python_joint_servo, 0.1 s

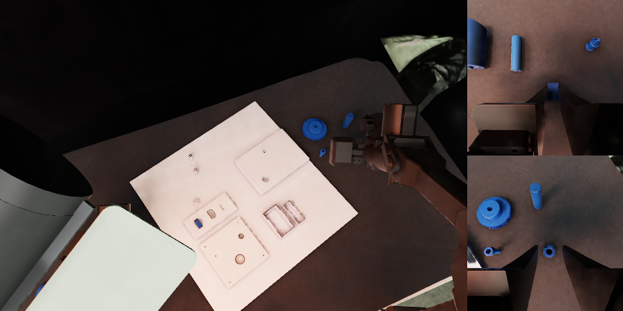R joints -24 98 54 -14 0 0, 367 -411 49, 48 -21 -85, -40 -92 0, 32. L joints -17 102 56 -31 -22 -58, 343 211 25, 31 29 -90, 69 -73 0, 9. Camera 151 -6 778, 39 -14 -91, -36 -93 -1
right.servo_j([-0.411, 1.713, 0.941, -0.242, 0.001, 0.002])
right.gripper.move(0.032)
left.servo_j([-0.299, 1.775, 0.979, -0.545, -0.386, -1.017])
left.gripper.move(0.009)

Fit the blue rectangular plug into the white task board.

left.servo_j([-0.300, 1.755, 0.988, -0.572, -0.386, -1.019])
left.gripper.move(0.002)
